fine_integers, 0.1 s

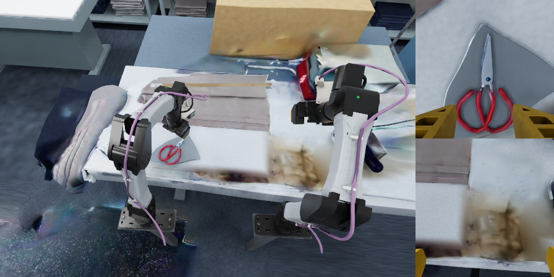R 282 -298 316, 47 -1 -88, 1 -100 2, 93. L 338 165 90, 2 -2 -100, -49 -87 0, 42. Camera -164 12 926, 50 3 -87, 5 -100 0
28157,-29831,31581,30296,265,7600,9300,33844,16472,8983,30287,-8002,408,4209

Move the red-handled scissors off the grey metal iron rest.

28156,-29829,31583,30296,265,7601,9300,33310,16362,7322,30198,-8401,-159,4252
